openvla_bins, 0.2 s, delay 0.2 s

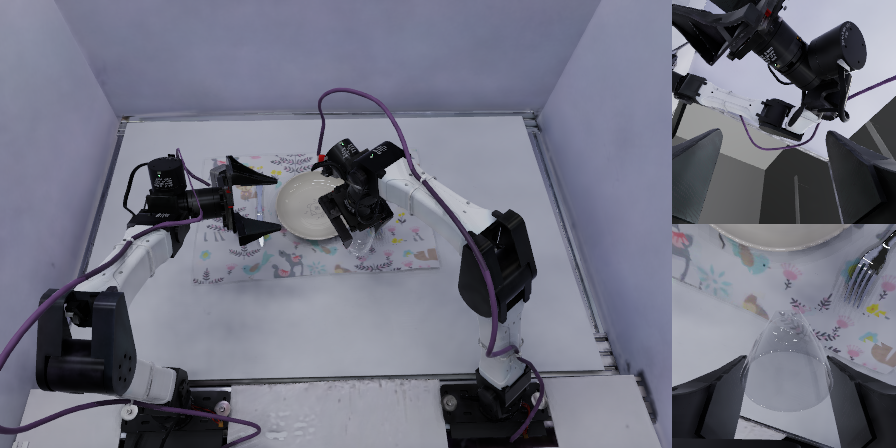R 46 20 964, -15 34 93, 85 -43 30, 61. L -115 -36 835, 96 -13 26, 0 -89 -46, 88. Camera 949, 1 -52 -85

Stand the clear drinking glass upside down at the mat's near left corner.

126 123 119 127 104 144 57 128 128 128 128 128 128 251
